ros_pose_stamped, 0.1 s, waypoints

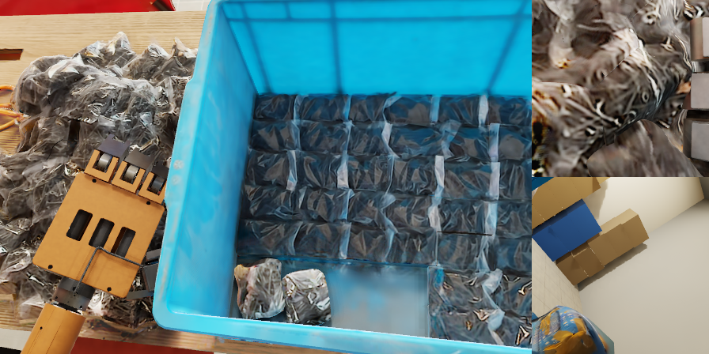R 326 -426 123, 93 2 -37, 0 100 4, 114, tips -129 -30 147, -226 -162 112, -204 -195 108, -175 -221 95. L 525 268 40, -13 32 -94, 79 60 10, 62, tips -132 57 131, -156 127 129, -131 153 124, -101 172 106. Camera 389 -72 758, 32 22 -92, 17 -97 -17
right_pose: {position: {x: 0.3256, y: -0.4260, z: 0.1225}, orientation: {x: 0.011, y: 0.828, z: 0.019, w: 0.560}}
right_gripper: {position: 0.1140}
right_thumb: {thumb_x: -0.1290, thumb_y: -0.0299, thumb_z: 0.1473}
right_index: {index_x: -0.2259, index_y: -0.1620, index_z: 0.1115}
right_middle: {middle_x: -0.2038, middle_y: -0.1949, middle_z: 0.1079}
right_ring: {ring_x: -0.1755, ring_y: -0.2205, ring_z: 0.0955}
left_pose: {position: {x: 0.5249, y: 0.2675, z: 0.0404}, orientation: {x: -0.431, y: -0.885, z: -0.118, w: 0.131}}
left_gripper: {position: 0.0618}
left_thumb: {thumb_x: -0.1319, thumb_y: 0.0568, thumb_z: 0.1314}
left_index: {index_x: -0.1564, index_y: 0.1273, index_z: 0.1285}
left_middle: {middle_x: -0.1309, middle_y: 0.1534, middle_z: 0.1244}
left_ring: {ring_x: -0.1015, ring_y: 0.1723, ring_z: 0.1058}

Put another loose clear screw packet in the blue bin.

right_pose: {position: {x: 0.3248, y: -0.4248, z: 0.1208}, orientation: {x: 0.012, y: 0.829, z: 0.018, w: 0.559}}
right_index: {index_x: -0.2255, index_y: -0.1618, index_z: 0.1119}
right_middle: {middle_x: -0.2029, middle_y: -0.1943, middle_z: 0.1088}
right_ring: {ring_x: -0.1749, ring_y: -0.2201, ring_z: 0.0960}
left_pose: {position: {x: 0.5242, y: 0.2666, z: 0.0396}, orientation: {x: -0.434, y: -0.883, z: -0.113, w: 0.136}}
left_gripper: {position: 0.0612}
left_thumb: {thumb_x: -0.1320, thumb_y: 0.0576, thumb_z: 0.1307}
left_index: {index_x: -0.1572, index_y: 0.1279, index_z: 0.1276}
left_middle: {middle_x: -0.1310, middle_y: 0.1535, middle_z: 0.1245}
left_ring: {ring_x: -0.1011, ring_y: 0.1722, ring_z: 0.1072}
